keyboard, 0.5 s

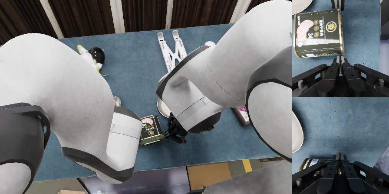R 81 787 275, -42 90 -9, 21 0 -98, 1. L -48 789 244, 38 92 10, 21 3 -98, 1. Camera 824, -1 87 49, 100 1 0

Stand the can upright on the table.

R> r5 w1 x1 L> r5 w2 x1
